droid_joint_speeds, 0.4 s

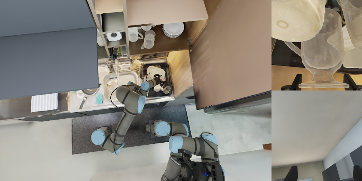R joints -103 -34 -102 37 143 91, -119 -154 1050, 28 74 61, 96 -22 -18, 88. L joints -126 -149 -95 26 66 196, 500 -402 163, 35 -74 -57, 90 44 0, 69. Camera 43 -47 1572, 25 -3 -97, -12 -99 0

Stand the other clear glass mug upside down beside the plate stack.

[0.00, 0.00, 0.00, 0.00, 0.00, 0.00, 0.00, 0.00, 0.11, -0.04, -0.08, 0.00, 0.00, 0.67]
